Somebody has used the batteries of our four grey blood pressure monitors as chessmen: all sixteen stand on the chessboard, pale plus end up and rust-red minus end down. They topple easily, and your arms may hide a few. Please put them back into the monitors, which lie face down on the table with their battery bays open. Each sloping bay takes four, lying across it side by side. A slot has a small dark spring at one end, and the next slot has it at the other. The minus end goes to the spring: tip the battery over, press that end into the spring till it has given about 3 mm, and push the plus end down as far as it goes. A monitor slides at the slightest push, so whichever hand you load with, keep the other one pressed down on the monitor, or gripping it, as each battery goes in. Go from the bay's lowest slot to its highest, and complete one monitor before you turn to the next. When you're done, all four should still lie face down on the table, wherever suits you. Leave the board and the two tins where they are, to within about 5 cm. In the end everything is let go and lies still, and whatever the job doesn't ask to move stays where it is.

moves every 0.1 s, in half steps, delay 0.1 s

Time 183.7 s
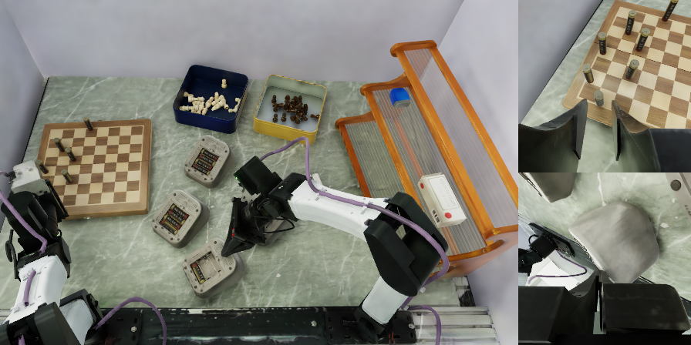C558 R491722338442581489582557489000 L386717369458534584590502544029

R679660481498506399500 L497492502507496500500
R679660481498506399500 L497492502507496500500
R679660481498506399500 L497494502507498500500
R679660481498506399500 L498496501
R679660481498506399500 L498496501
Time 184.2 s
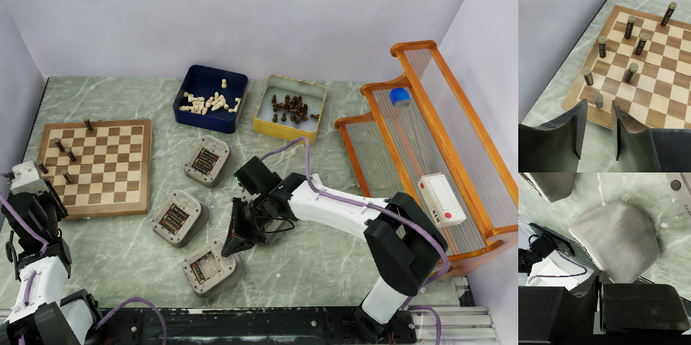C558 R491722338442581489582557489000 L386716369457532585589500545029

R679660481498506399500
R679660481498506399500
R679660481498506399500
R679660481498506399500
R679660481498506399500
R679660481498506399500 L494508502497498499500
R679660481498506399500 L490512507
R679660481498506399500 L488524511494496499500
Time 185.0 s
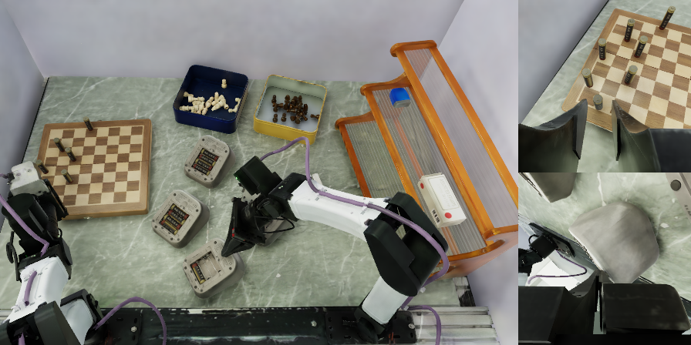C558 R491722338442581489582557489000 L386716370457531585589500545029

R679660481498506399500 L487526516496498501500
R679660481497506397500 L489518512498498501500
R679660481498506399500 L492510510498500501500
R679660481498506399500 L495498506
R679660481498506399500 L496494505
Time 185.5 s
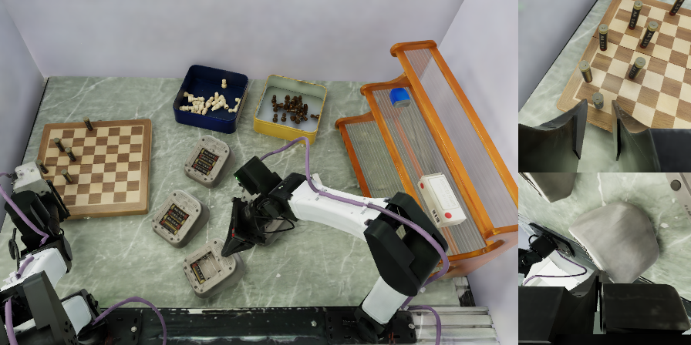C558 R491722338442581489582557489000 L385722371458537583589500546029

R679660481498506399500 L496494505
R679660481498506399500 L496494505
R679660481498506399500 L497494502
R679660481498506399500 L497494502
R679660481498506399500 L497492502
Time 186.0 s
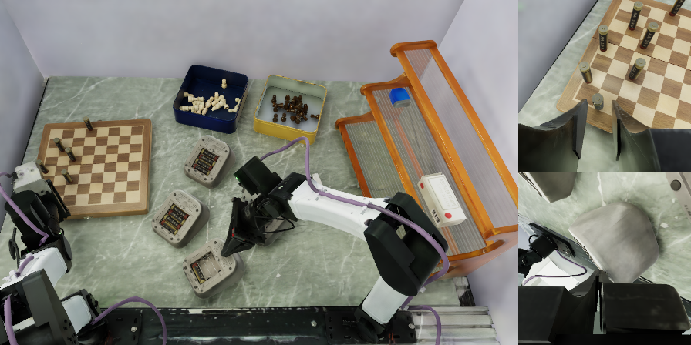C558 R491722338442581489582557489000 L385722371458536583589500546029

R679660481498506399500 L497494502
R679660481498506399500 L497494502
R679660481498506399500 L497494502
R679660481498506399500 L497494502
R679660481498506399500 L497494502
R679660481498506399500 L497494502
R679660481498506399500 L499494503
R679660481498506399500 L499494503
R679660481498506399500 L499494503
R679660481498506399500 L499494503
R679660481498506399500 L499494503
R679660481498506399500 L499494503
R679660481498506399500 L499496503
R679660481498506399500
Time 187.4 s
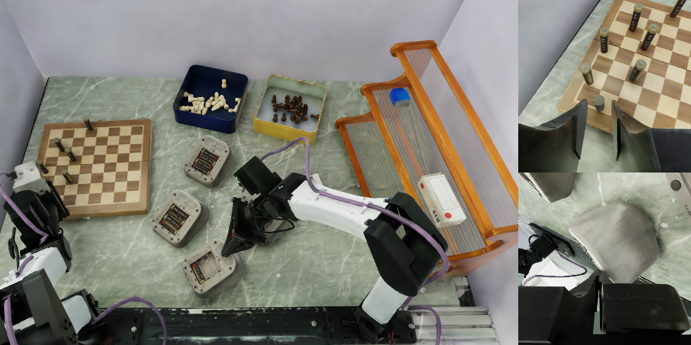C558 R491722338442581489582557489000 L384722372457536583589500546029

R679660481498506399500
R679660481498506399500
R679660481498506399500 L500500500500500500470
R679660481498506399500 L500500500500500500470
R679660481498506399500 L500500500500500500481
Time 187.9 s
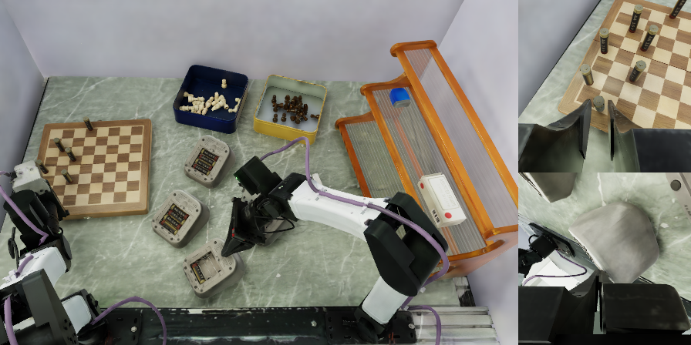C558 R491722338442581489582557489000 L384722372457536583589500546014

R679660481498506399500 L500500500500500500487
R679660481498506399500 L500500500500500500487
R679660481498506399500 L500500500500500500487
R679660481498506399500 L505496494495500496490
R679660481498506399500 L510492486489498491490
R679660481498506399500 L527458483486496473490
R679660481498506399500 L544436479483494454490
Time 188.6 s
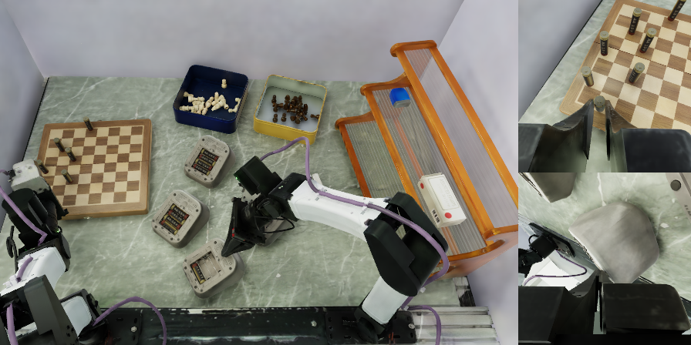C558 R491722338442581489582557489000 L384718372457536583589500546014

R679660481498506399500 L600456482476502429490
R679660481498506399500 L653498482467510411490
R679660481498506399500 L695556472451514398490
R679660481498506399500 L706578460439512394490
R679660481498506399500 L691566446432502401490
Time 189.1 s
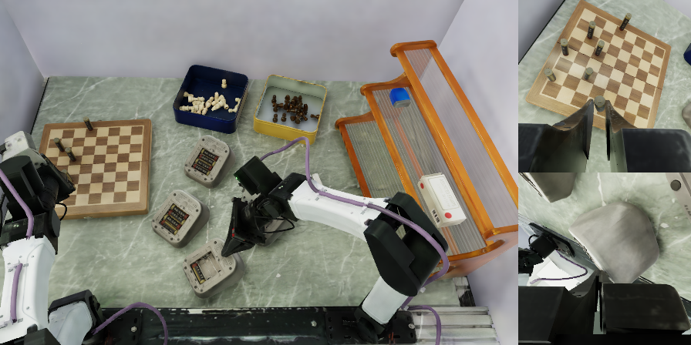C558 R491722338442581489582557489000 L402703374477551583587473541014

R679660481498506399500 L681550438430494410490
R679660481498506399500 L672542425425486423490
R679660481498506399500 L667540414420484434490
R679660481498506399500 L655538400419484449490
R679660481498506399500 L644536391419484464490
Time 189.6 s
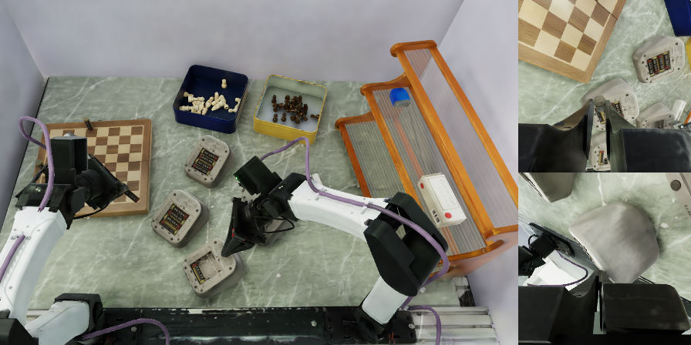C558 R491722338442581489582557489000 L439707367512581557570452553014

R679660481497506397500 L634534378426492478490
R679660481498506399500 L627530374434500489490
R679660481498506399500 L615530374450516498490
R679660481498506399500 L605528381463526503490
R679660481498506399500 L586534392478532503490
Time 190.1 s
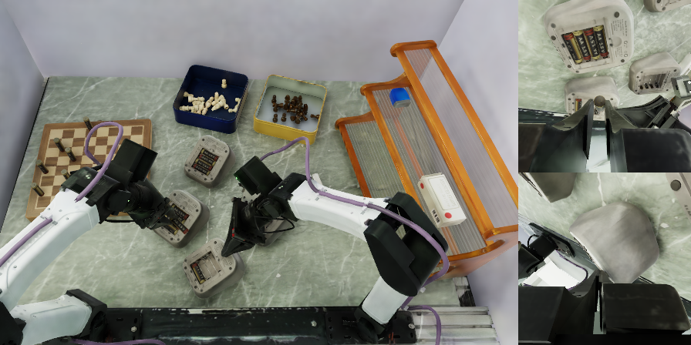C558 R491722338442581489582557489000 L464709350525592532572461558014

R679660481498506399500 L572540404487534502490
R679660481498506399500 L537560431486520507490
R679660481498506399500 L510584452482510513490
R679660481498506399500 L488586465480500516490
R679660481498506399500 L482578471480498516490
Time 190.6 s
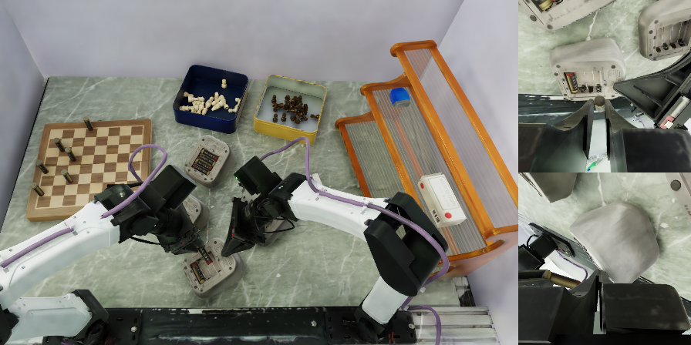C558 R491722338442581489582557489000 L477713338530593522582463544014

R679660481498506399500 L482554474485498513490
R679660481498506399500 L484540477487496509490
R679660481498506399500 L484536477487496509490
R679660481498506399500 L481536476488496511490
R679660481498506399500 L480536475486498512490
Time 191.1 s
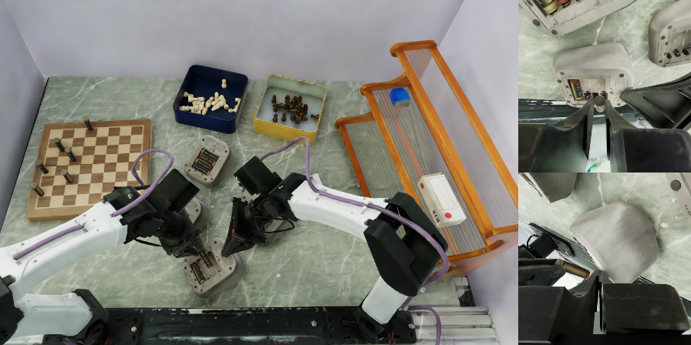C558 R491722338442581489582557489000 L477717338529593521582465545014

R679660481498506399500 L479536473486498512490
R679660481498506399500 L481532476488498511490
R679660481498506399500 L486520480491498508490
R679660481498506399500 L491508487493500505490
R679660481498506399500 L494502492
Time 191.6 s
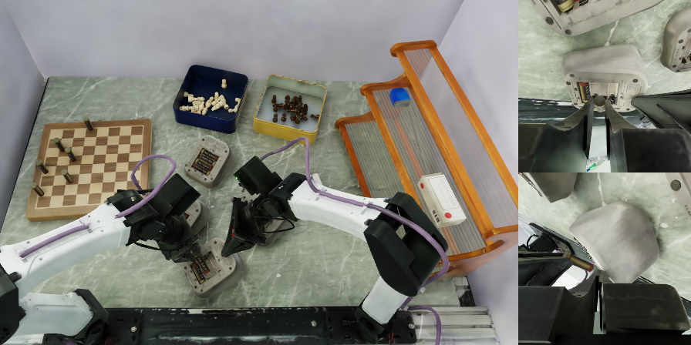C558 R491722338442581489582557489000 L476721335525595517583470547014

R679660481498506399500 L494502495
R679660481498506399500 L495502496
R679660481498506399500
R679660481498506399500
R679660481498506399500
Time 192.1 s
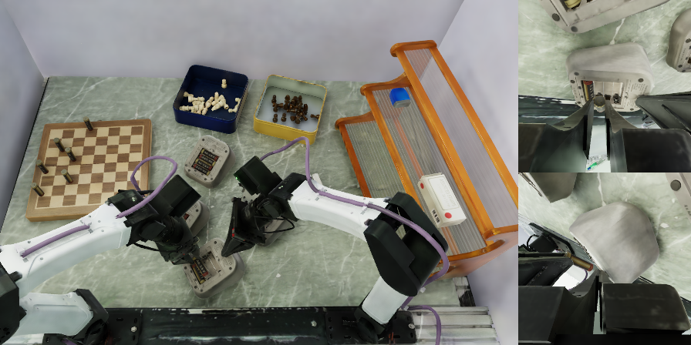C558 R491722338442581489582557489000 L475722334524596515583472548014

R679660481498506399500
R679660481498506399500 L502502506503500501490
R679660481498506399500 L502508511502500503490
R679660481498506399500 L502514511501500504490
R679660481498506399500 L504520509499498506490
R679660481498506399500 L507520510498498504490
R679660481498506399500 L507520510498498504490
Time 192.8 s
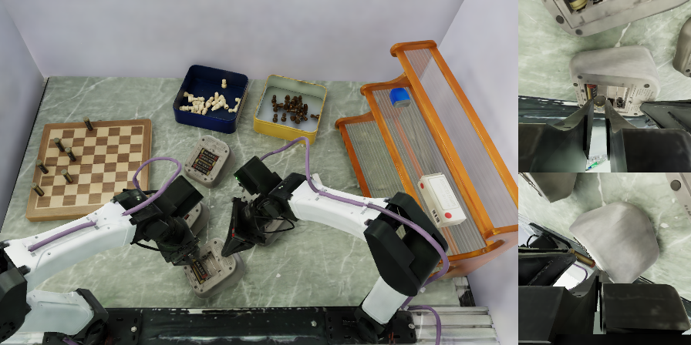C558 R491722338442581489582557489000 L474724334521597512584476549014

R679660481498506399500 L508516512
R679660481498506399500 L507512510501498502490
R679660481498506399500 L503508508
R679660481498506399500 L502506506
R679660481498506399500 L500504507
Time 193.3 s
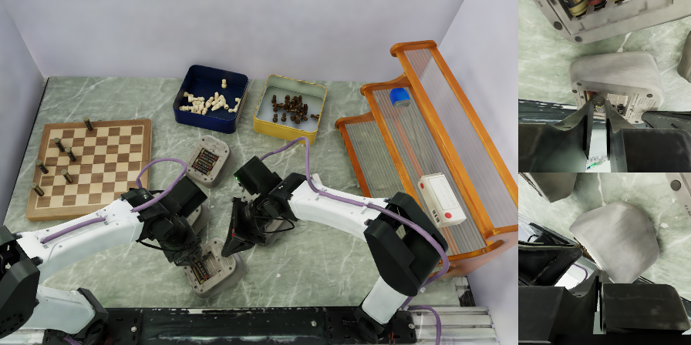C558 R491722338442581489582557489000 L475727335519598510584478550014

R679660481498506399500 L500502507
R679660481498506399500 L500502507
R679660481498506399500 L499502506
R679660481498506399500 L499502506
R679660481498506399500 L499500506
R679658481498506399500 L499500506
R679660481498506399500 L501500504
R679660481498506399500
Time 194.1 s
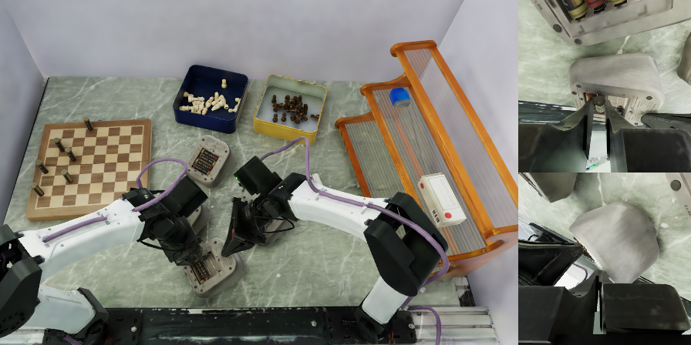C558 R491722338442581489582557489000 L475727335519598511584478550014

R679660481498506399500
R679660481498506399500
R679660481498506399500 L502500499508500494490
R679660481498506399500 L502502499518500490490
R679660481498506399500 L501506487512502489490
R679660481498506399500 L502508479504504492490
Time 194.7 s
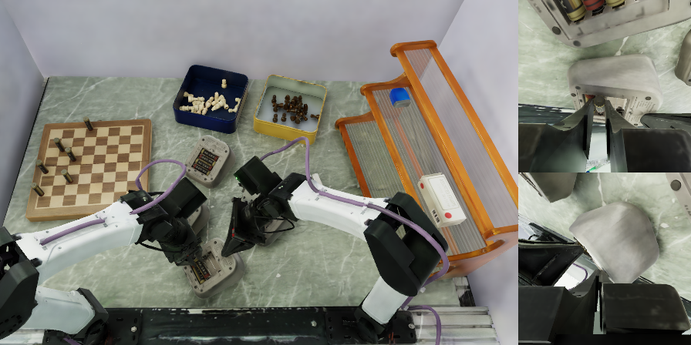C558 R491722338442581489582557489000 L475727335522596516583473549014

R679660481498506399500 L503512462488508496490
R679660481498506399500 L506514445477512494490
R679660481498506399500 L503518442468514493490
R679660481498506399500 L501522438463516492490
R679660481498506399500 L499528452462514490490
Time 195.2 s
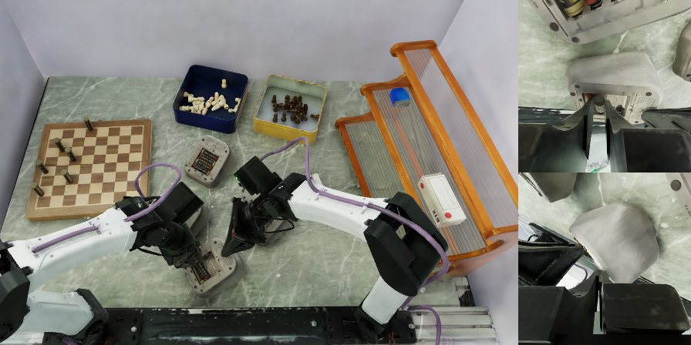C558 R491722338442581489582557489000 L475727335523596516583472548014

R679660481498506399500 L498532462463514489490
R679660481498506399500 L497528463467514491490
R679660481498506399500 L497522461474514494490
R679660481498506399500 L494516460482514498490
R679658481498506399500 L494516460483512500490
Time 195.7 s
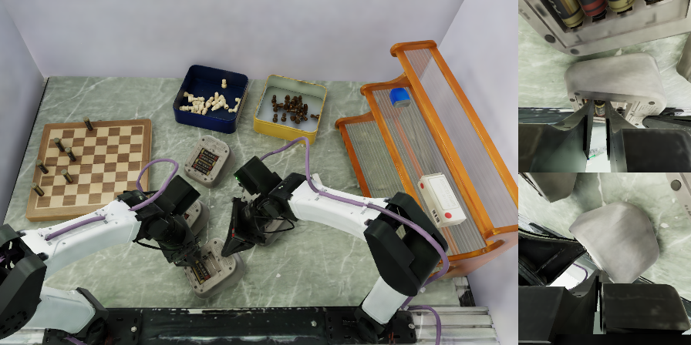C558 R491722338442581489582557489000 L476730335528596506582473550014

R679660481498506399500 L494516460483510500490
R679660481498506399500 L494516460483510500490
R679660481497506397500 L494516460483510500490
R679660481498506399500 L494516460483510500490
R679660481498506399500 L498506480492504498490
R679660481498506399500 L503496498502500499490
R679660481498506399500 L503496498502500499514
R679660481498506399500 L503496498502500499509
R679660481498506399500 L504496495499500498508
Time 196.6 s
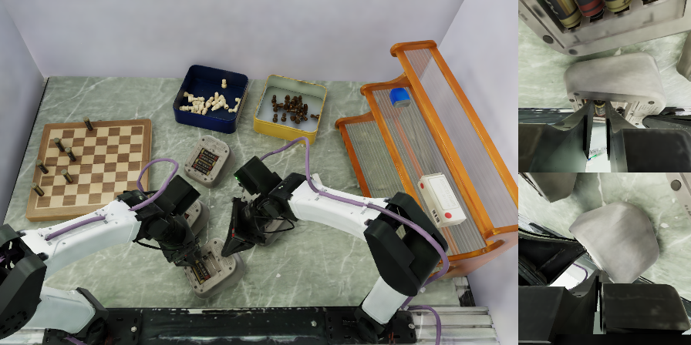C558 R491722338442581489582557489000 L476729335529596507583472549018

R679660481498506399500 L497500492
R679660481498506399500 L497500492
R679660481498506399500 L497500492
R679660481498506399500 L512462492509502489500
R679660481498506399500 L523426491521502478500
R679660481497506397500 L524424493522502475500
R679660481498506399500 L519436499517498479500
R679660481498506399500 L509474503505496489495
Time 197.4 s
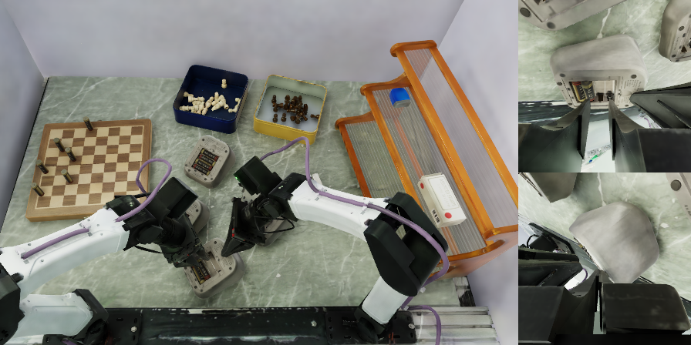C558 R491722338442581489582557489000 L479721334536592515581461544022

R679660481498506399500 L506498501498498497495
R679660481498506399500 L504508499496500501487
R679660481498506399500 L504516499492500503490
R679660481498506399500 L502530496488500508493
R679660481498506399500 L501540494485500510500
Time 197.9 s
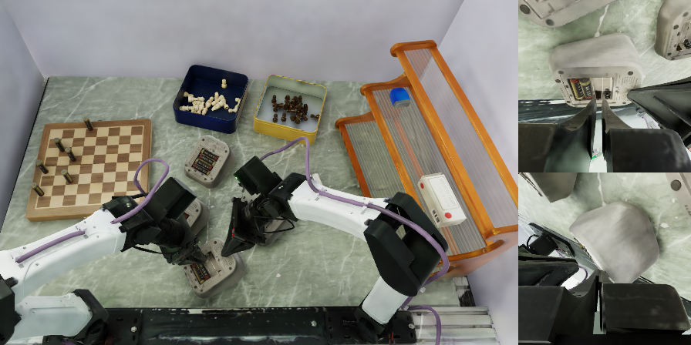C558 R491722338442581489582557489000 L478722334535592515581462545007

R679660481497506397500 L500544493484500511500
R679660481498506399500 L500542493484500511500
R679660481498506399500 L501536504494498509500
R679660481498506399500 L503530518503496505500
R679660481498506399500 L504524519505496504500
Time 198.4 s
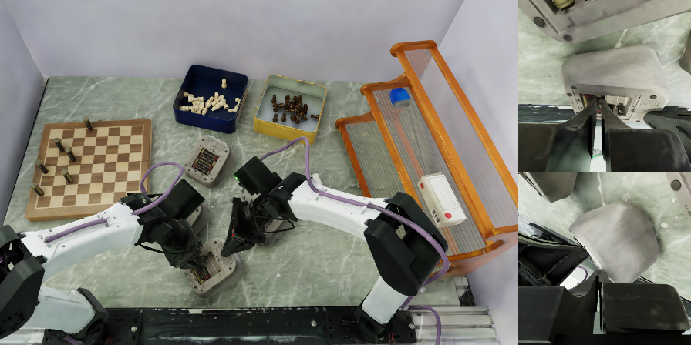C558 R491722338442581489582557489000 L477729333527596506583473548006

R679660481497506397500 L503524518505496504500
R679660481498506399500 L503524518505496504500
R679660481498506399500 L504522519507496503500
R679660481498506399500 L504522519507496503500
R679660481498506399500 L504522519507496503500
R679660481498506399500 L503522518507496503500
R679660481498506399500 L503522518507496503500
R679660481497506397500 L492494503502500503500
R679660481498506399500 L481468486498504504500
R679660481498506399500 L475428517514510495500
R679660481498506399500 L471388554531516486500
R679660481497506397500 L464382624562518477523
R679660481498506399500 L450396678585518475523
R679660481498506399500 L418430691596518492518
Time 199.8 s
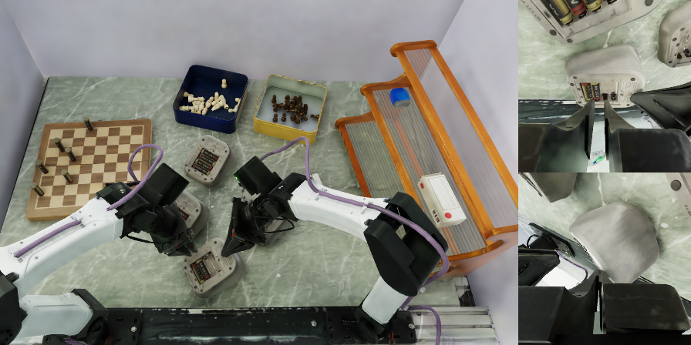C558 R491722338442581489582557489000 L472717341531593519583463542019

R679660481498506399500 L402442696607520504500
R679660481498506399500 L379444681616520524500
R679660481498506399500 L363438668619516539500
R679660481498506399500 L348426649619510556500
R679660481498506399500 L336416635618502569500
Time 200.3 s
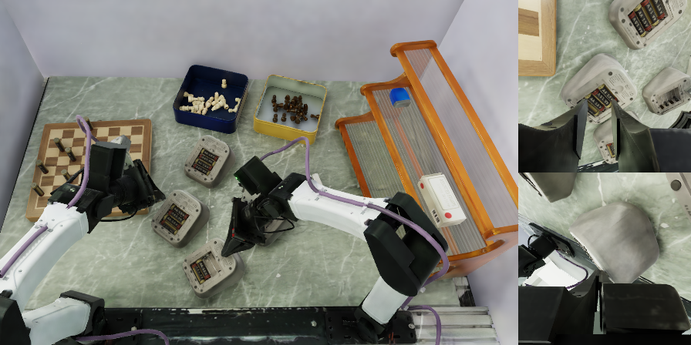C558 R491722338442581489582557489000 L448713370526573563588455517029

R679660481498506399500 L328418609607492577500
R679660481498506399500 L323420588595484581500
R679660481497506397500 L329442562569476569500
R679660481498506399500 L336462540550470558500
R679660481498506399500 L346460531538468542500
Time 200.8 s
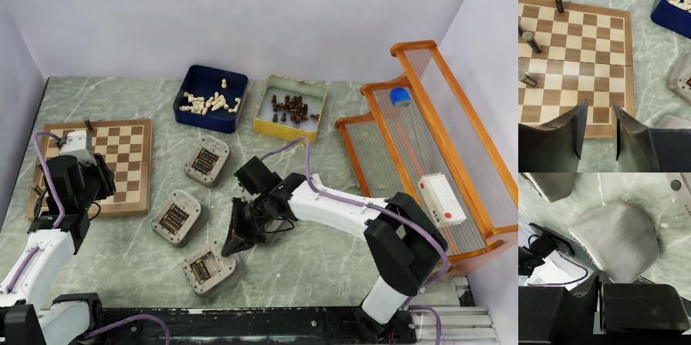C558 R491722338442581489582557489000 L417711383494544590598487513029

R679660481497506397500 L357458528533466531500
R679660481498506399500 L388468528526474521500
R679660481498506399500 L417486528520482515500
R679660481498506399500 L454504522514492510500
R679660481498506399500 L474512515509498506500
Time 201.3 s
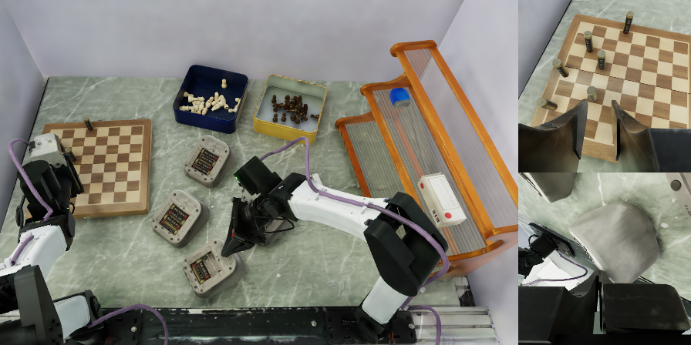C558 R491722338442581489582557489000 L395715385471538588595499532029

R679660481498506399500 L485496513512500506500
R679660481498506399500 L489476515515502507500
R679660481498506399500 L487466516517502507500
R679660481498506399500 L489466515517502507500
R679660481498506399500 L489468515516502506500
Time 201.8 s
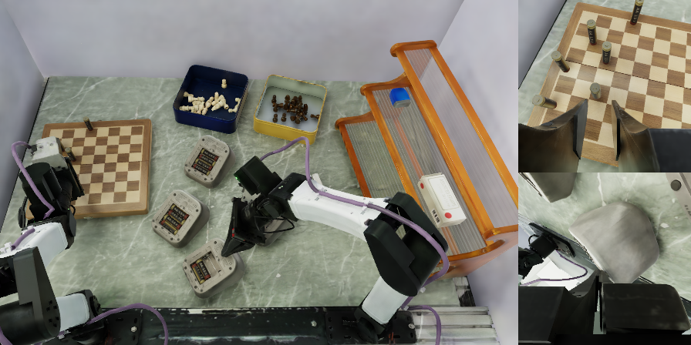C558 R491722338442581489582557489000 L394719385471540587595499532029

R679660481498506399500 L490468514516502506500
R679660481497506397500 L491472511513502505500
R679660481498506399500 L497478509511502505500
R679660481498506399500 L501484509507502503500
R679660481498506399500 L503490505506504501500
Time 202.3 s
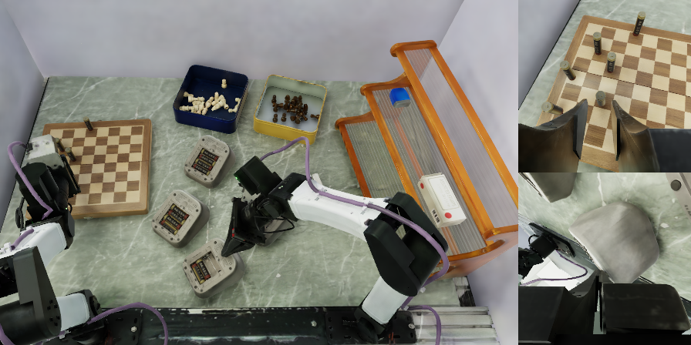C558 R491722338442581489582557489000 L392716386468535588594500534029

R679660481498506399500 L505496504
R679660481498506399500 L504498502
R679660481498506399500
R679660481498506399500
R679660481498506399500
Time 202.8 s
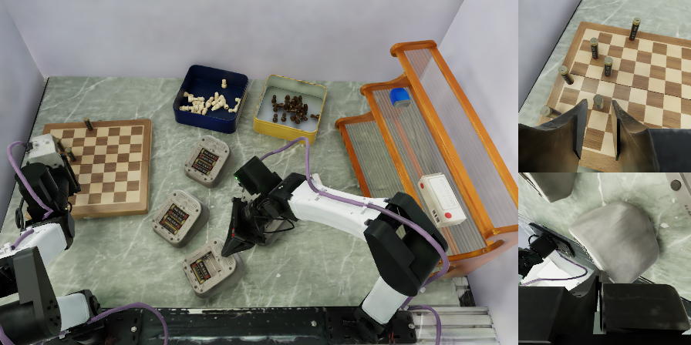C558 R491722338442581489582557489000 L392715387470533590595500532029

R679660481497506397500
R679660481498506399500 L495508503498498501500
R679660481498506399500 L493514507
R679660481498506399500 L492526513498496501500
R679660481498506399500 L491532516497496499500
R679660481498506399500 L492526513
R679660481498506399500 L494518509498496501500
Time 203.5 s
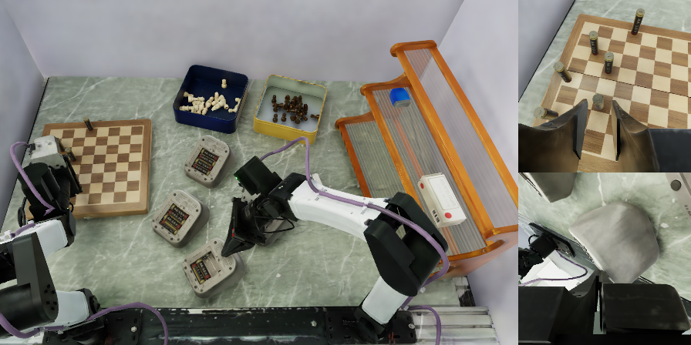C558 R491722338442581489582557489000 L392721388470536588595500532029

R679660481498506399500 L495504506
R679660481498506399500 L495500503
R679660481498506399500 L497498502
R679660481498506399500 L497500502
R679660481497506397500
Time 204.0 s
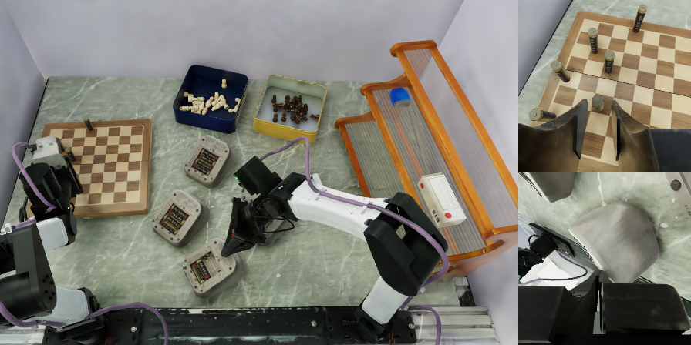C558 R491722338442581489582557489000 L391721389470536589595500532029

R679660481497506397500
R679660481498506399500
R679660481498506399500
R679660481498506399500
R679660481498506399500
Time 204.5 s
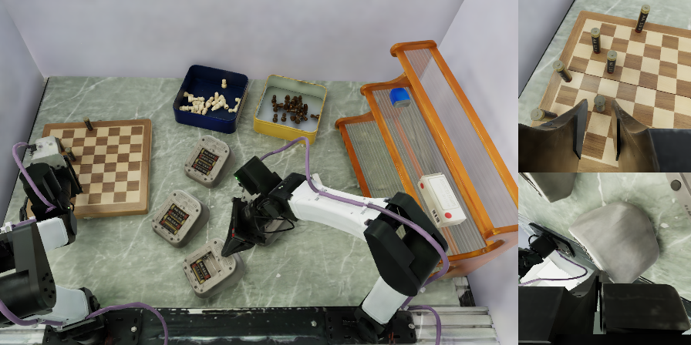C558 R491722338442581489582557489000 L391722389469536588594500533029

R679660481498506399500
R679660481498506399500
R679660481498506399500
R679660481498506399500 L501498502500502500471
R679660481498506399500 L501498502500502500471
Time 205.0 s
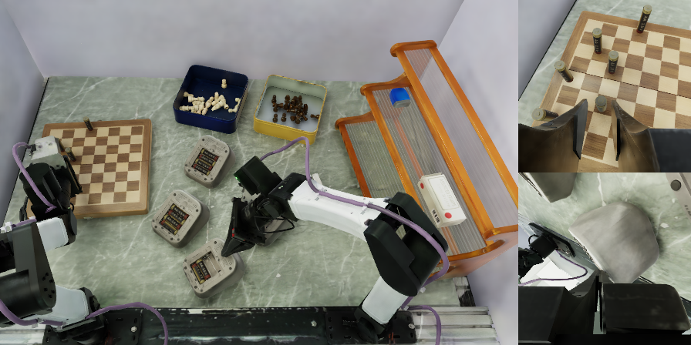C558 R491722338442581489582557489000 L390722389468536588594501534024

R679660481497506397500 L501498502500502500481
R679660481498506399500 L503498501500502500487
R679660481498506399500 L501498502500502500487
R679660481498506399500 L501500502500500500487
R679660481498506399500 L504492495496500498490
R679660481498506399500 L506484488489500495490
R679660481498506399500 L512436492491502497490
R679660481498506399500 L518388497493506497490
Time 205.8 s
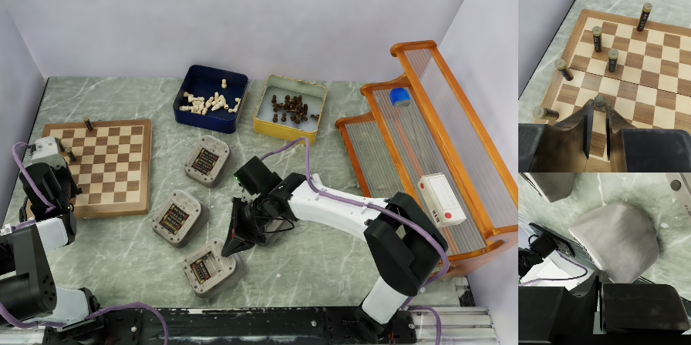C558 R491722338442581489582557489000 L391721388469538587594501534014

R679660481498506399500 L569386506500522500490
R679660481497506397500 L623416505500536500490
R679660481498506399500 L660506472476552507490
R679660481498506399500 L664564445456558518490
R679660481498506399500 L649564431450566537490
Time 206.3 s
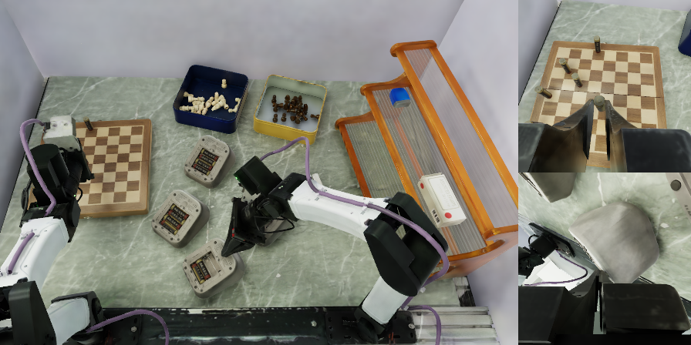C558 R491722338442581489582557489000 L409704390487535593599503513014

R679660481498506399500 L645550424452572550490
R679660481498506399500 L632536423456578560490
R679660481498506399500 L618514428462580565490
R679660481498506399500 L599496432471582567490
R679660481498506399500 L589494431475584569490
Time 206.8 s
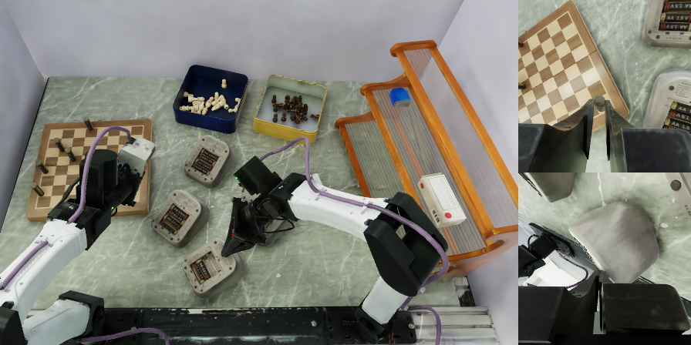C558 R491722338442581489582557489000 L440710378519557580587528460014

R679660481497506397500 L577504425476586570490
R679660481498506399500 L571512420476586570490
R679660481498506399500 L561510416479588568490
R679660481498506399500 L559506416482590566490
R679660481498506399500 L552504413486592563490
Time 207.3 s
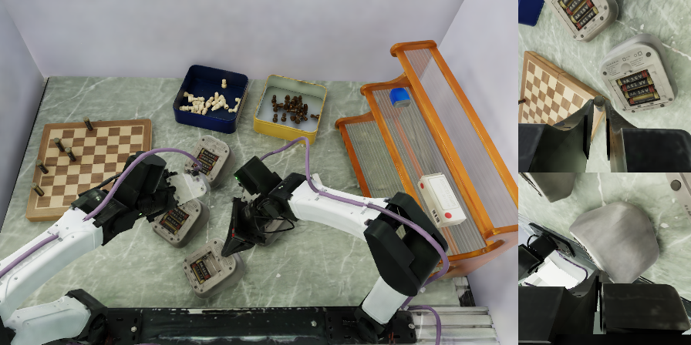C558 R491722338442581489582557489000 L459709366534574558537546419014

R679660481498506399500 L550506410486594561490
R679660481498506399500 L543506404488594560490
R679660481498506399500 L541504401490596556490
R679660481498506399500 L539504395491596550490
R679658481498506399500 L535504393493594546490
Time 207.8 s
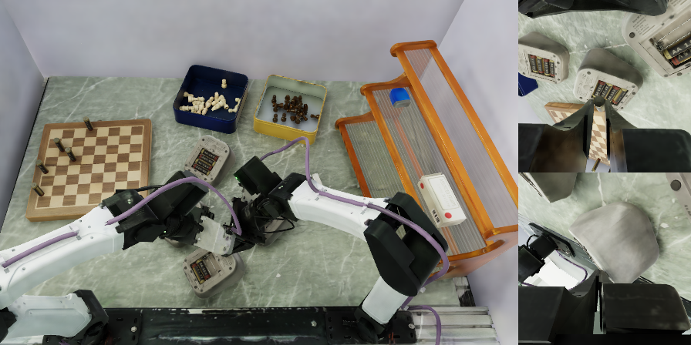C558 R491722338442581489582557489000 L473710350535587533470544416014

R679660481498506399500 L539504391496586537490
R679660481498506399500 L544504392498578526490
R679660481498506399500 L545508396500566514490
R679660481498506399500 L543514404501556504490
R679660481498506399500 L522534436497534507490
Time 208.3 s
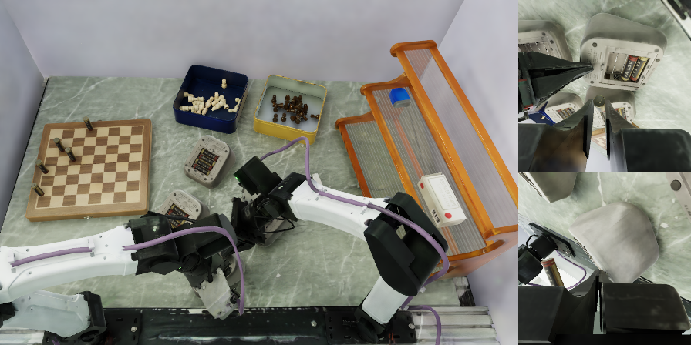C558 R491722338442581489582557489000 L485711330535592517426538445014

R679660481498506399500 L502558467495518513490
R679660481498506399500 L482564488493504517490
R679660481498506399500 L478556493493502517490
R679660481498506399500 L481534494494500512490
R679660481497506397500 L484518494495500506490
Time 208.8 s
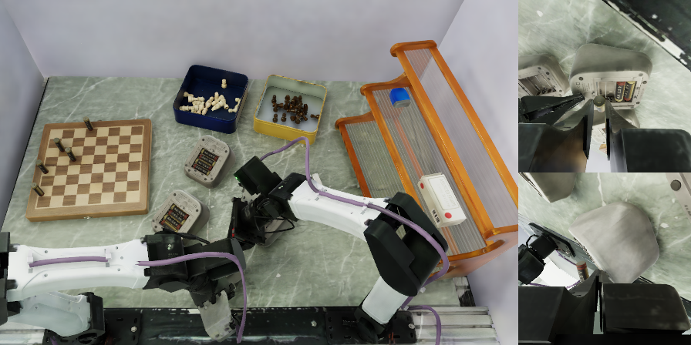C558 R491722338442581489582557489000 L487718324532594512418534454014

R679660481497506397500 L484516494495500506490
R679660481498506399500 L481516494495500506490
R679658481498506399500 L481516494496500508490
R679660481498506399500 L481516494494498509490
R679660481498506399500 L484512494495498506490
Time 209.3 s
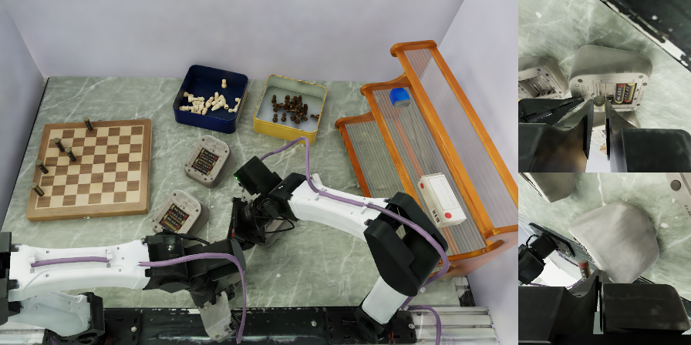C558 R491722338442581489582557489000 L487718324532594512418534454014

R679660481498506399500 L485508496495498506490
R679660481498506399500 L485508496497498507490
R679660481498506399500 L488506496
R679660481498506399500 L491504497
R679660481498506399500 L493502497
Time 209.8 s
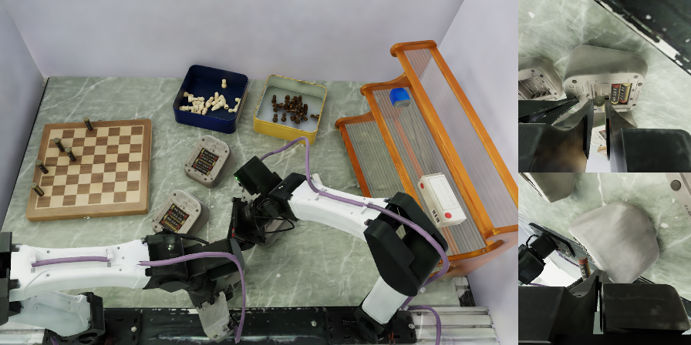C558 R491722338442581489582557489000 L486719324530595511417532454014

R679660481498506399500
R679660481498506399500
R679660481498506399500
R679660481498506399500
R679660481498506399500
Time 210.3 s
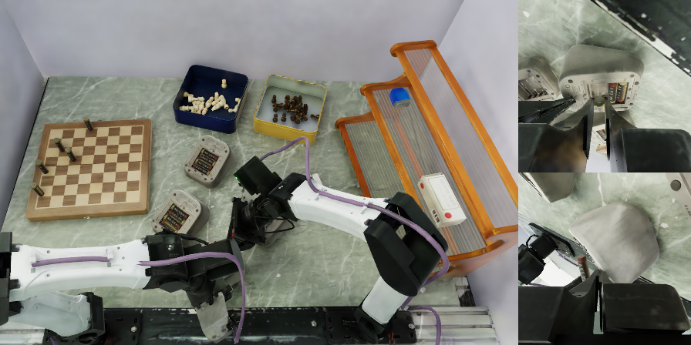C558 R491722338442581489582557489000 L485720324529595510417530453013

R679660481498506399500 L505504504
R679660481498506399500 L507508507
R679660481498506399500 L508516509502498503490
R679660481498506399500 L510520508501500504490
R679660481498506399500 L510520508502500506490
